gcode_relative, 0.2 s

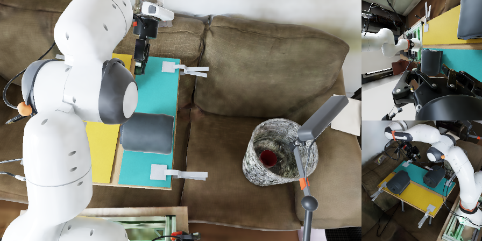R 488 -117 742, -78 14 -61, 61 -4 -79, 74. Camera 3 -204 1413, 43 -6 -90, -1 -100 6

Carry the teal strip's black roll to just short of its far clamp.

G91 G1 X-18.8 Y-39.3 Z-11.0 A3.0 B2.2 C-12.2 S74.4
